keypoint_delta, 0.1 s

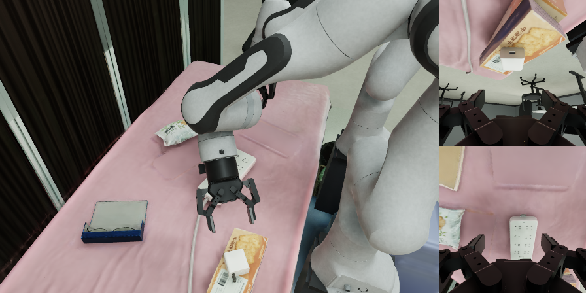R 106 636 878, -20 94 -28, 82 0 -57, 85. L 29 626 387, 19 64 -74, 97 0 25, 85. Camera 827, 0 69 72, 100 0 0

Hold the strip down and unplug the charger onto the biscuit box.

R500500500497500503504500497 L500498500494502500503501502
